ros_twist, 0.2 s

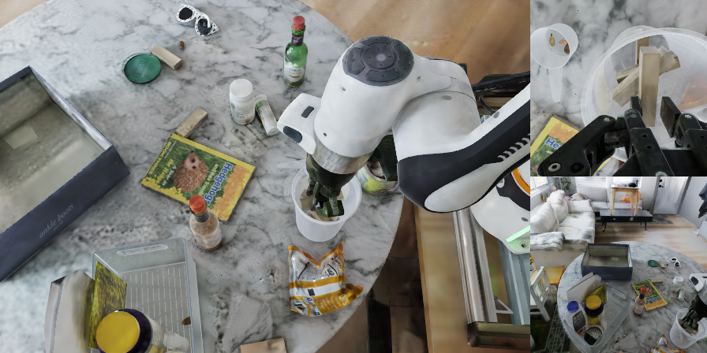R 367 49 113, 9 2 -100, -24 97 0, 22. Camera 428 365 816, 3 -45 -89, -100 -7 0

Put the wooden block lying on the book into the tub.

twist: {linear: {x: 0.003, y: -0.008, z: 0.169}, angular: {x: 0.00, y: 0.01, z: 0.01}}
gripper: {position: 0.023}
